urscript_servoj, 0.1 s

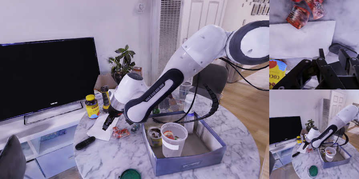R joints 12 60 13 -80 -11 169 -7, 767 327 90, 41 28 -87, -53 85 2, 33. Camera 238 598 591, 66 -61 -45, -69 -72 -3
servoj([0.2041, 1.0481, 0.2213, -1.3906, -0.1932, 2.9567, -0.1208])
rq_move(159)

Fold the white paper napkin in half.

servoj([0.2565, 1.1860, 0.1820, -1.2607, -0.1980, 3.0494, -0.0977])
rq_move(158)
